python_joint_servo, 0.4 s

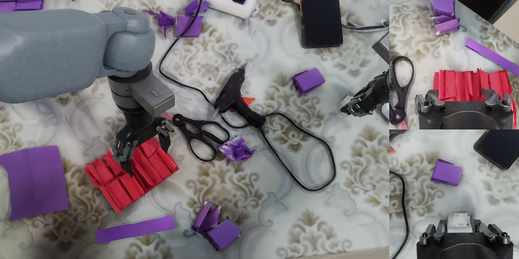R joints 63 38 -138 100 95 -21 -8, 445 -345 18, 21 16 -97, 60 -80 0, 41. L joints -43 -72 107 -86 -36 -9 65, 355 84 29, -41 0 -91, -52 82 23, 81. Camera 107 19 925, 33 -4 -94, -11 -99 0
right.servo_j([1.098, 0.661, -2.400, 1.745, 1.664, -0.373, -0.134])
right.gripper.move(0.041)
left.servo_j([-0.754, -1.260, 1.860, -1.499, -0.632, -0.163, 1.129])
left.gripper.move(0.081)

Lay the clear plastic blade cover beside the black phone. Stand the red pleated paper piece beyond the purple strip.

right.servo_j([1.100, 0.667, -2.402, 1.745, 1.663, -0.375, -0.132])
right.gripper.move(0.060)
left.servo_j([-0.753, -1.262, 1.861, -1.497, -0.630, -0.159, 1.130])
left.gripper.move(0.100)
